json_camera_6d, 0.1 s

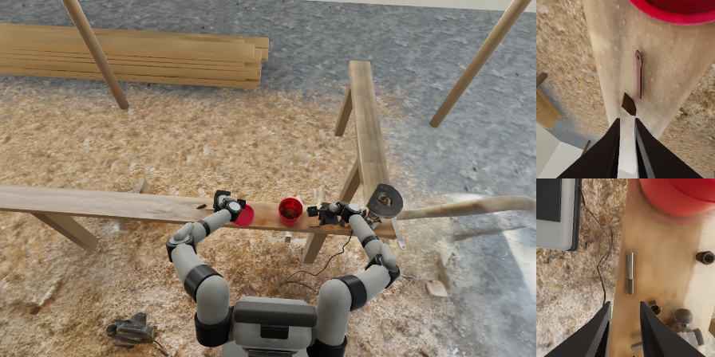R 248 201 1399, -31 53 79, -7 -84 54, 24. L -240 122 1417, -42 20 88, -6 97 -25, 12. Camera 1357, 2 -53 -85
{"right": {"position": [0.248, 0.201, 1.399], "rotation": [-0.948, -0.113, -0.298, -0.068, -0.841, 0.537], "gripper": 0.024}, "left": {"position": [-0.240, 0.122, 1.417], "rotation": [0.905, 0.154, 0.397, -0.056, 0.967, -0.247], "gripper": 0.012}}

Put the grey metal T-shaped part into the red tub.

{"right": {"position": [0.248, 0.202, 1.401], "rotation": [-0.947, -0.113, -0.301, -0.069, -0.843, 0.533], "gripper": 0.025}, "left": {"position": [-0.240, 0.122, 1.417], "rotation": [0.905, 0.154, 0.397, -0.057, 0.968, -0.246], "gripper": 0.013}}
